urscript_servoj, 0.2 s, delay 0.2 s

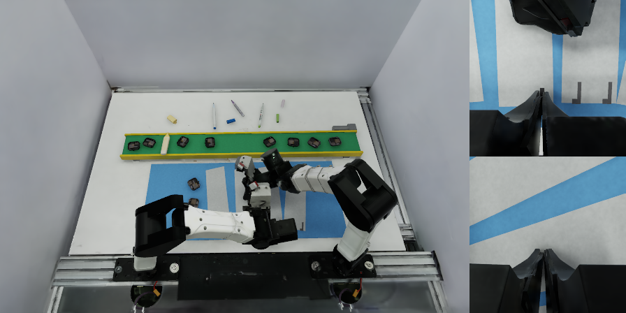R joints 36 102 46 3 -35 -17, 242 -11 22, 5 76 -64, 93 -28 -26, 0. L joints -82 109 73 -47 -44 -79, 144 -38 60, 71 1 -70, 1 -100 -1, 3. Camera -162 26 962, 52 0 -86, -1 -100 -1
servoj([0.6330, 1.7739, 0.8070, 0.0440, -0.6176, -0.2940]) # right
rq_move(255) # right
servoj([-1.4354, 1.8981, 1.2665, -0.8182, -0.7683, -1.3875]) # left
rq_move(247) # left

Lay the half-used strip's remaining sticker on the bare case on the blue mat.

servoj([0.6325, 1.7880, 0.8160, 0.0237, -0.6124, -0.2946]) # right
servoj([-1.2999, 1.5783, 1.0266, -0.7825, -0.7337, -1.2036]) # left
rq_move(255) # left
